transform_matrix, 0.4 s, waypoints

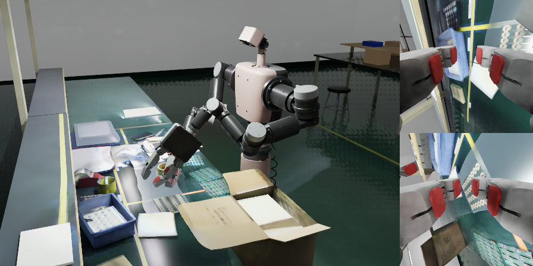R 534 160 75, 52 64 -57, -37 -44 -82, 30. L 628 226 141, 69 0 -73, -73 2 -69, 50. Camera 908 1615 865, -32 -88 -34, -94 34 0
right matrix: 0.774 -0.365 0.517 0.534 -0.633 -0.441 0.636 0.160 -0.005 -0.820 -0.572 0.075; gripper: 0.030
left matrix: -0.020 -0.726 0.688 0.628 -1.000 0.024 -0.003 0.226 -0.014 -0.688 -0.726 0.141; gripper: 0.050

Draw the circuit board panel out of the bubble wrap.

right matrix: 0.780 -0.357 0.514 0.531 -0.625 -0.442 0.643 0.185 -0.002 -0.823 -0.568 0.040
left matrix: -0.026 -0.721 0.692 0.628 -1.000 0.025 -0.011 0.222 -0.010 -0.692 -0.722 0.142
